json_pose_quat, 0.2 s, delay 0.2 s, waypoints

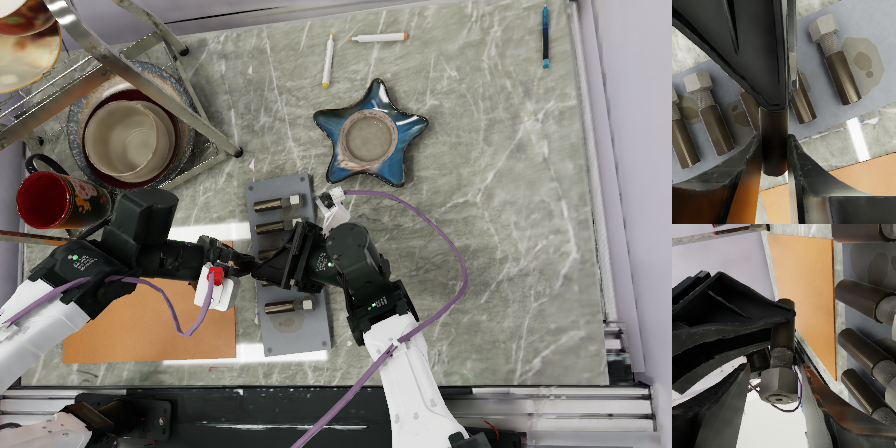R 288 2 105, 21 92 -34, -13 -31 -94, 44. L 293 46 93, -12 -76 -64, -97 22 -8, 20. Camera 304 -194 707, 10 15 -98, 3 -99 -14
{"right": {"position": [0.288, 0.002, 0.105], "rotation": [0.575, -0.809, 0.115, -0.046], "gripper": 0.044}, "left": {"position": [0.293, 0.046, 0.093], "rotation": [0.304, 0.551, -0.720, 0.292], "gripper": 0.020}}

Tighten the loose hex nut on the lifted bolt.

{"right": {"position": [0.277, -0.035, 0.115], "rotation": [0.573, -0.810, 0.117, -0.043]}, "left": {"position": [0.289, 0.047, 0.093], "rotation": [0.301, 0.560, -0.715, 0.290], "gripper": 0.000}}
